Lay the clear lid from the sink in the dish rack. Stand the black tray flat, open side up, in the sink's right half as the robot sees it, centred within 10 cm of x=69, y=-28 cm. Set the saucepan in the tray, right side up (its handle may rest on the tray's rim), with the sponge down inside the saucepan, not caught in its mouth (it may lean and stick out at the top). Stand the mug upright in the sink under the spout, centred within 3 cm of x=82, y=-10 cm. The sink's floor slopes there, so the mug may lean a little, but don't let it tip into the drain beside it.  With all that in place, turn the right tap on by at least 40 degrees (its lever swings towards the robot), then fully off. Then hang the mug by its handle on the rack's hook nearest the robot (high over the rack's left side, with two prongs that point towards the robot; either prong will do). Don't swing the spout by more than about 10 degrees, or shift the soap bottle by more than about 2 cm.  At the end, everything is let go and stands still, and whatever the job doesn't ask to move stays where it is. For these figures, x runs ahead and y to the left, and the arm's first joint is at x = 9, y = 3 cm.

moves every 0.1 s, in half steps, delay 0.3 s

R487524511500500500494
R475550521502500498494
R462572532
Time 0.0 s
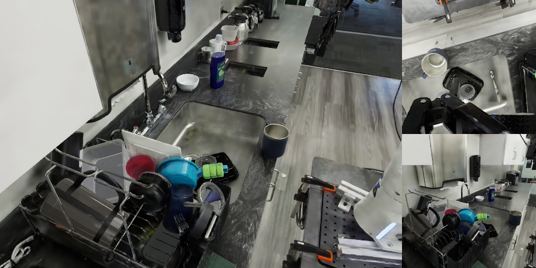C539 R567571406493599490441488420088e667515342

R467566529
R466570533502500498494
R463570537502498498494
R460576542
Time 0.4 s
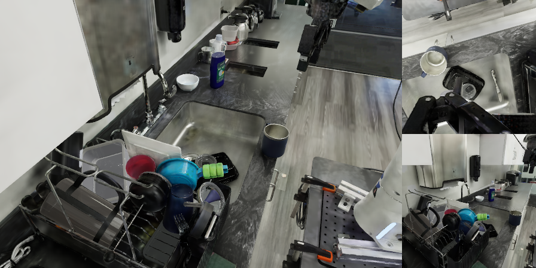C539 R564577408493599491441488420082e665514343

R467562536
R465566535504498499495
R463568537504498499495
R458576540
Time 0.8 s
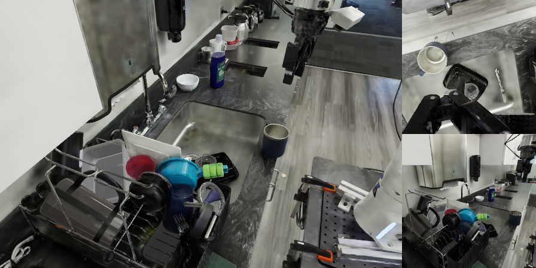C539 R559588412494599491440489421076e659510347

R468562534
R467566536504496499494
R463568537504496499494
R458576540
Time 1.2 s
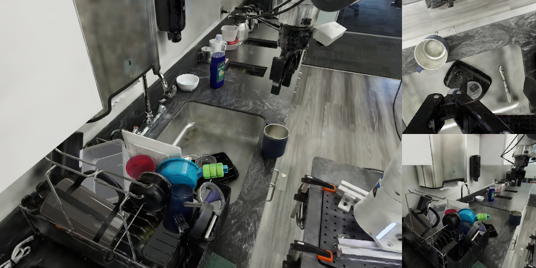C539 R553599417495600492440490421070e650506352

R466562533
R464566533502498498494
R459568536502498500494
R454572539
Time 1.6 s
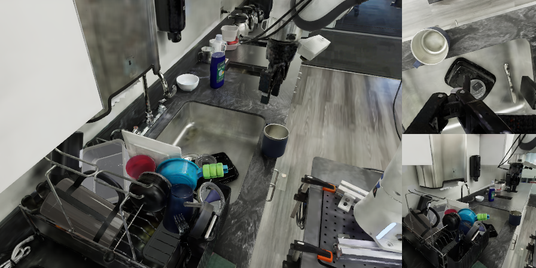C539 R549608421496600493440492420064e643504357

R460558534502498500500
R455560535502500500495
R450564538502500500495
R446572541
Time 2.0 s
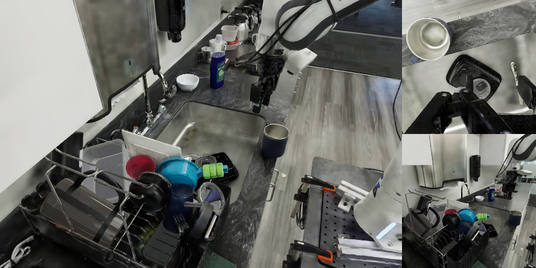C539 R545618425497600495440494420058e633502362

R453558535
R452562539500498500494
R450566540500498502494
R445572543502498502500
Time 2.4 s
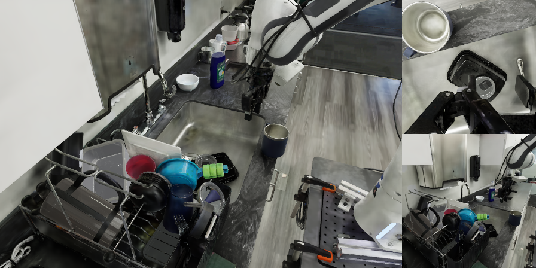C539 R539629429498600496440496420053e621503368

R455560537
R452564539502500500494
R450568540502500500494
R445574543
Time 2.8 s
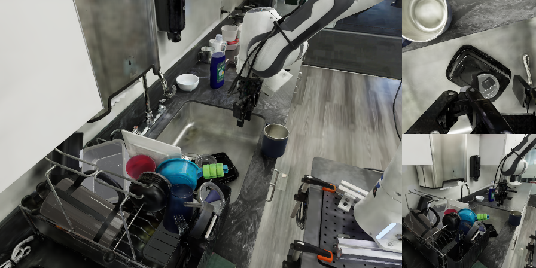C539 R534639433498600497440496420047e610505373

R451562536
R450566538502498500495
R446568539502498500495
R443576543
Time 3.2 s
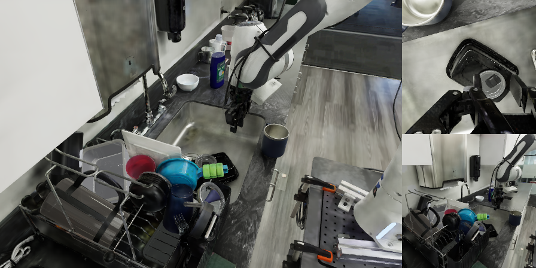C539 R529649438499600497440497420041e599509378

R451562536
R452568539502500502494
R450570542502500502494
R447574545
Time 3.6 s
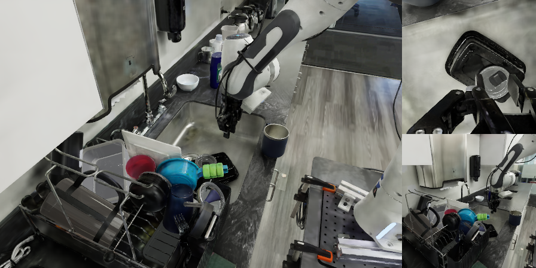C539 R524657441500600498440499420036e589515382

R454564541
R456560539502500502495
R462550534502500502495
R462542531
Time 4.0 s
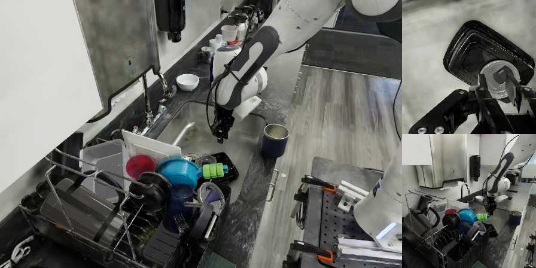C539 R519667445501600499440500420029e581522387

R465536527
R470530524
R474524523
R477520519
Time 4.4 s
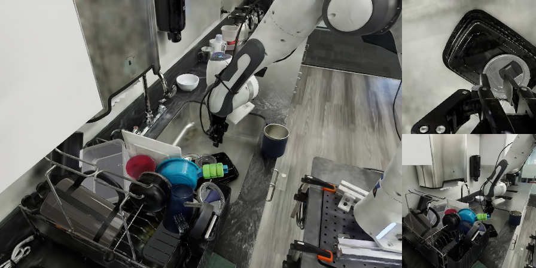C539 R515675449502600500441501419024e575528390

R478518518
R478518518
R478518518
R480514514
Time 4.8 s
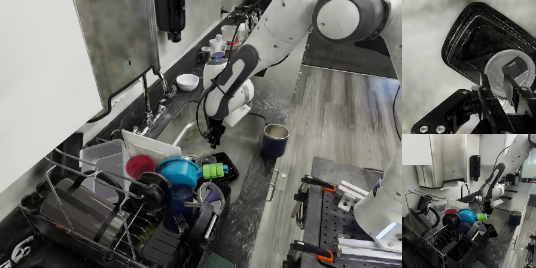C539 R513679451502600500441502419024e572532392

R483508513
R485504511
R488500510
R490500508
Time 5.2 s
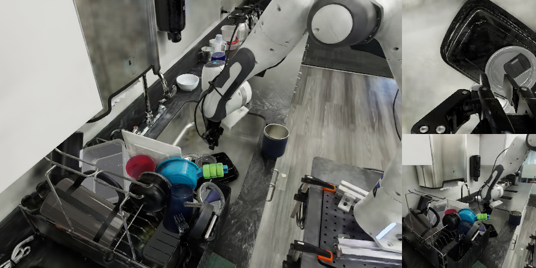C539 R511681452502600500441502420024e571534393

R490500508
R492500506
R495500505
hold
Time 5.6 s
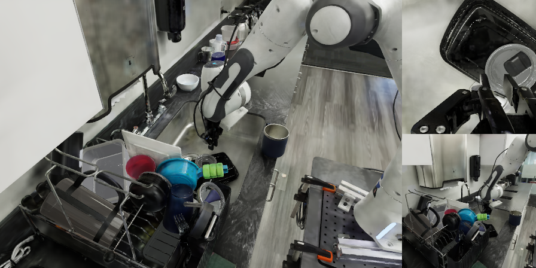C539 R511681452502600500440501420024e570535393

hold
hold
hold
hold
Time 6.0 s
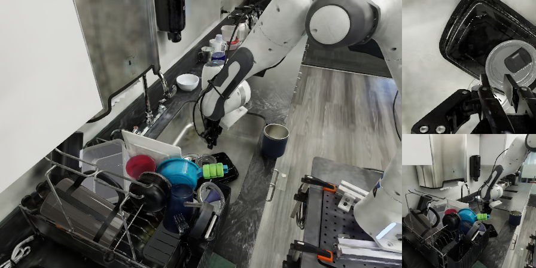C539 R510681453500600500440500420024e571535394

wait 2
R500526500
R500546500
R500560500
R498550502
R497544503
R495536505
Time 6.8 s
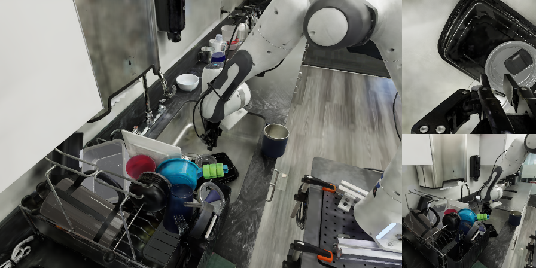C539 R510684452500600500440500420024e570537395

R495530505
R495522505
R497518503
R497518503
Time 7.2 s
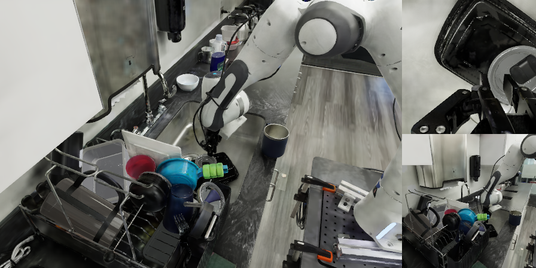C539 R510691452500600500440500420024e567541397

R498518502
R498520502
R498520502
R498514502
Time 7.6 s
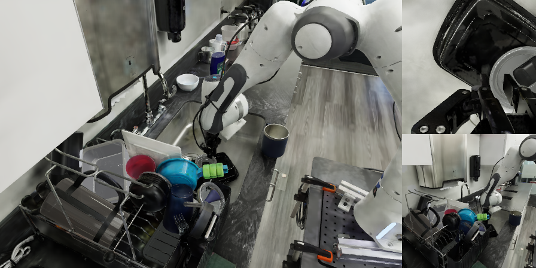C539 R510695453500600500440500420024e566544398

R498508502
R498504502
R498504502
R500504500
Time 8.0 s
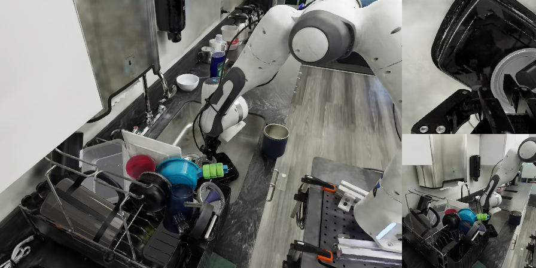C539 R510697453500600500440500420024e565545398

R500504500
R500504500
R500504500
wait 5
R502502498502500498476
R502502498502500498476
R502502498500500498479
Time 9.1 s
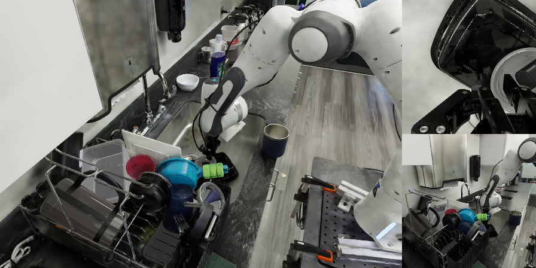C539 R509697453500600500440500420024e565546399

R504500499500500498488
R504500499500500498491
R504502499500500498491
R505502497500500498491
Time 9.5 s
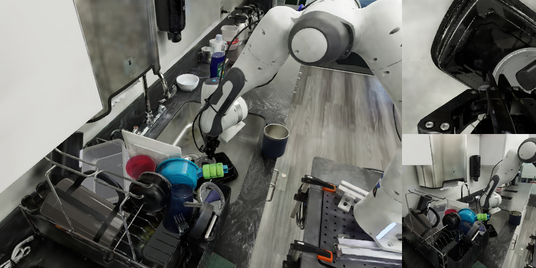C539 R509697453500600500441500420009e565546399

R505502497
R505502497
R507504497
R507504497
R507470497
R507438495
R511400480504498499491
R516362465506496501491
R526334438510492502491
R532362440506494499491
R540358429508494500491
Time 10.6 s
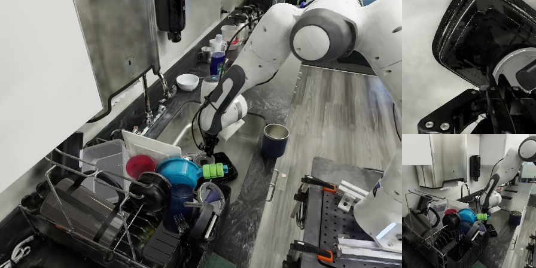C539 R507691454498600502441500419009e567541396

R546356424510494500491
R549344419514494501491
R544374432510496502491
R543370426511496505491
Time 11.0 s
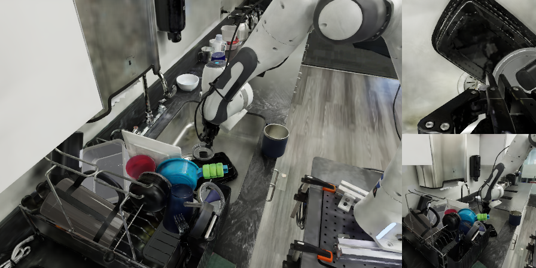C539 R507674447496600506445502417009e574528388

R546368422511496505491
R544358412513496505491
R537388424509498504491
R540384415507498506491
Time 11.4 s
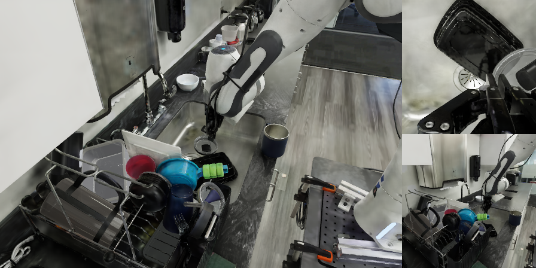C539 R509657439494599512449507415009e584517379

R543384407509496506491
R544374397513494507491
R541368382517492508491
R541398407511494507491
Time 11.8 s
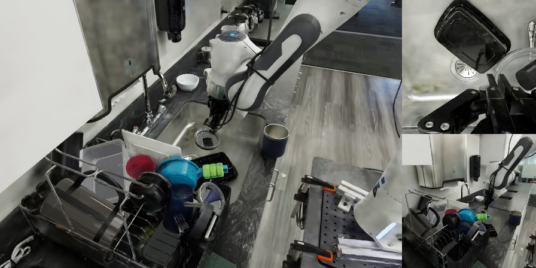C539 R509644431490598517451510413009e596509373

R542400405513494507491
R538404402515492507491
R533396389519492508491
R528394375521490509491
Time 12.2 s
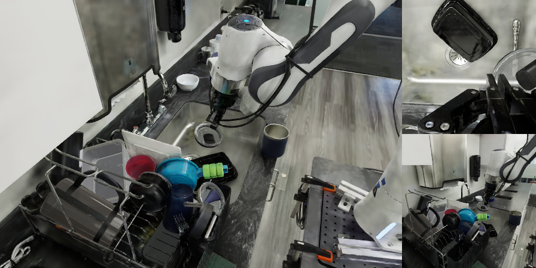C539 R509627417483596524456515411009e614503367

R526392373524490512491
R523410386522492511491
R521426404523494509491
R519442422521496509491
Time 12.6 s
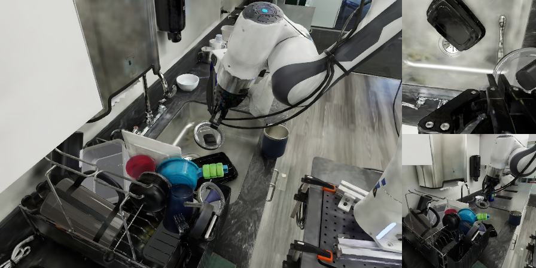C539 R508614399477592530462520410009e627502363

R510452428521496509491
R504460429521496509491
R499462430521496509491
R491466430521496509491
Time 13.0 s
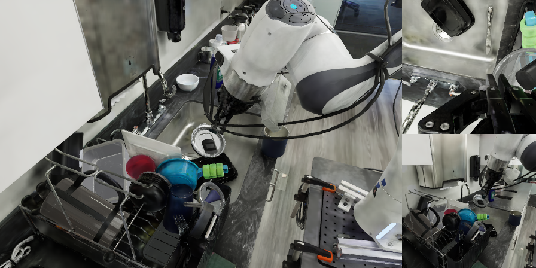C539 R506605383470588536467526409009e635502359

R482466433523496509491
R476468433523498509491
R468476433523498509491
R460484434520498511491
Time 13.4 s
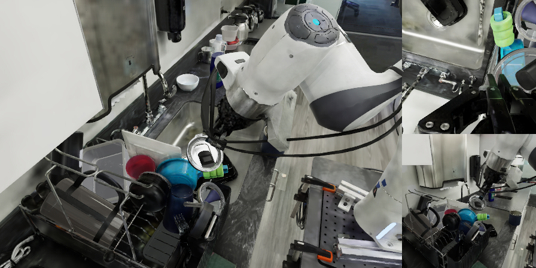C539 R503602369464584540471531409009e635502356

R453488434520498511491
R464490457517500508491
R463488457519500508491
R460486452520500511491
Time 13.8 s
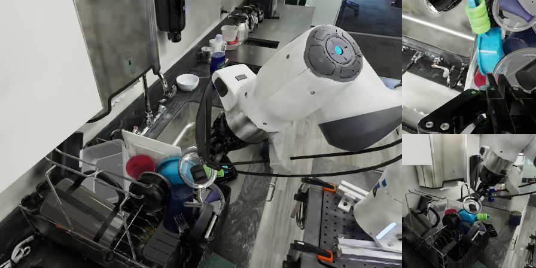C539 R499601358459580544474536411009e632502354

R454484440522498513491
R461484454518500510491
R457490455518500510491
R453494461518500512491
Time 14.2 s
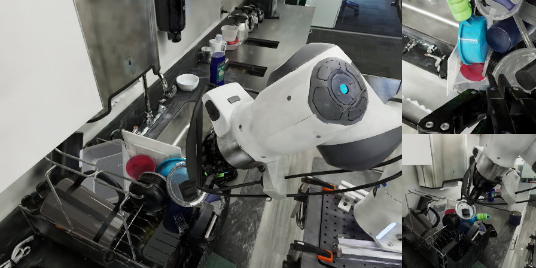C539 R493602346455575548477542412009e623502353

R453496461518498512491
R463494473514500511491
R469500491512504509491
R474502506510506508491
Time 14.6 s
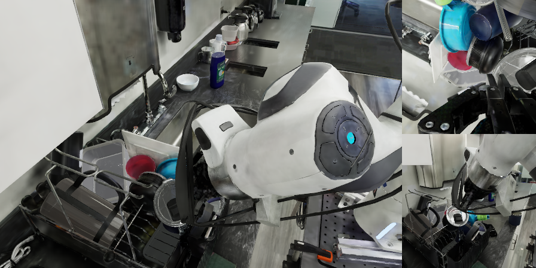C539 R488604339452572550479546414009e616503352

R477504513508506508491
R480502514508506510491
R482498516508506510491
R484494517508504510491
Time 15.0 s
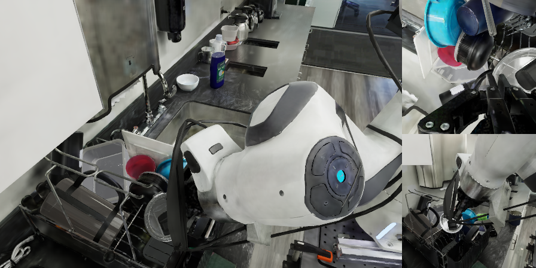C539 R484608334451571551480547414009e609504351

R486492517508504510491
R485490519508504510491
R485490519508504510491
R485486519506504510491
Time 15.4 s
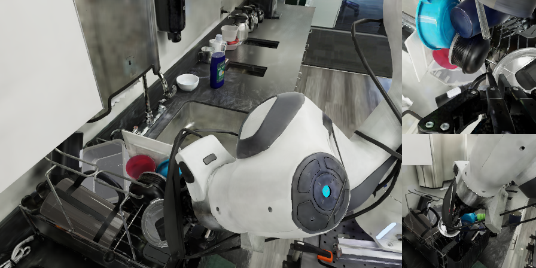C539 R482611334451571551480547414009e605505351

R487482520506506510491
R490476518506504510491
R492474519508504510491
R492474519508504510491
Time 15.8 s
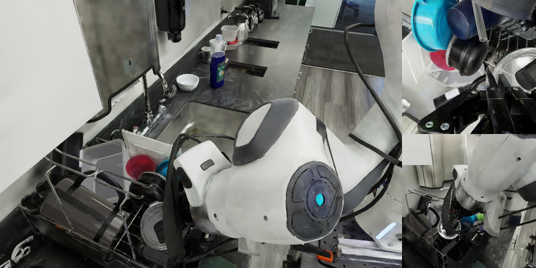C539 R481614334451571551480548414009e603506351

R494474519508504510491
R497476516506504508491
R500482510505502505491
R503486507
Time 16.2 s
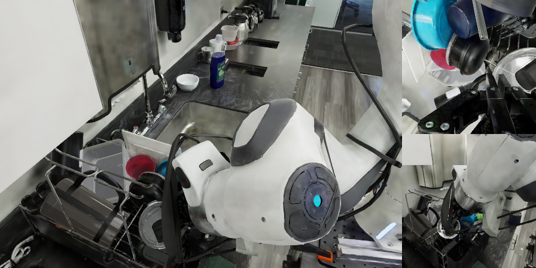C539 R481613335450570552479548415009e602506352

R505490503
R506494501
R506496501
R506500501
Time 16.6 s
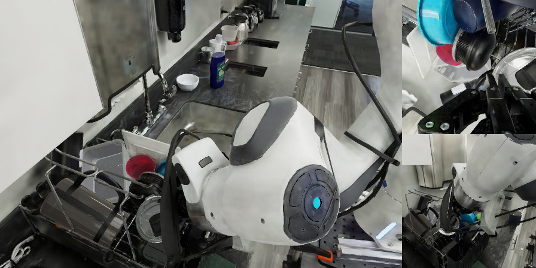C539 R480611336449567554476549416009e603506351

R506502501
R505504503
R506504501
R504502501
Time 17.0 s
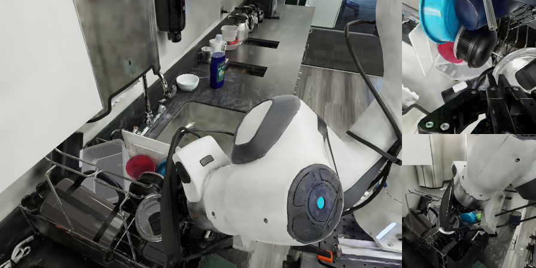C539 R480610336449567554476549416009e603506351

hold
hold
hold
hold
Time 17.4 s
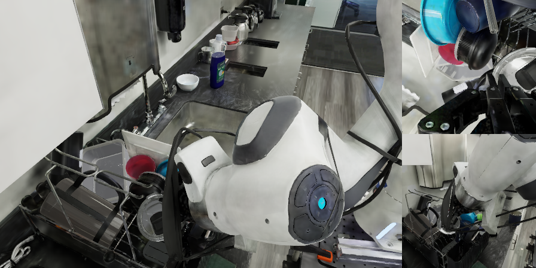C539 R480611337449567554476550417009e603506351

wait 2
R492520498498502498491
R484538498501502496491
R476556499501504494491
R467570499501506494491
R460574497501506494491
R452574495503506495491
R452572495503504495491
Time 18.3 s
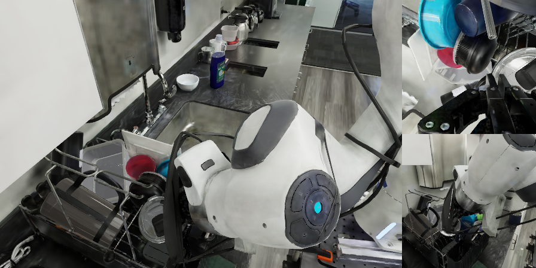C539 R481614337450567555477550417009e601506351

R452572493501504494491
R456570494
R460562495499502496491
R464554496
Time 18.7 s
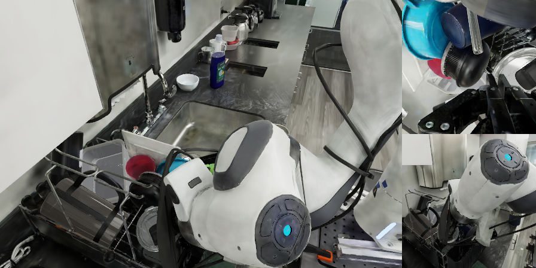C539 R477625337453569556477552417009e592510351

R470538495
R473532494
R475528494
R475528494500500500491
